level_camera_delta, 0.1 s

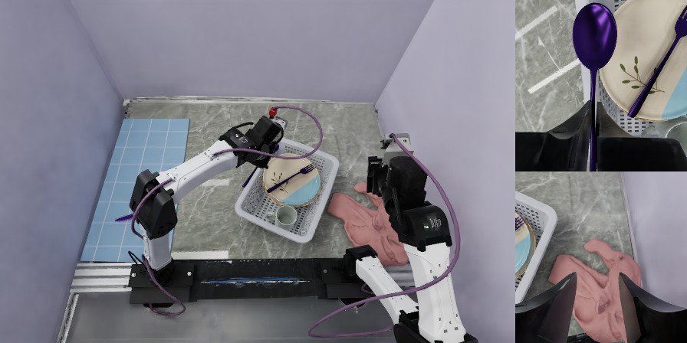R 352 653 377, 21 47 86, 96 -25 -10, 46. L 31 781 504, 27 79 56, 86 5 -50, 5. Camera 970, 2 86 50, 100 -2 0

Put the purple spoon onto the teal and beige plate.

R500500500500500500501 L554482491507518491495
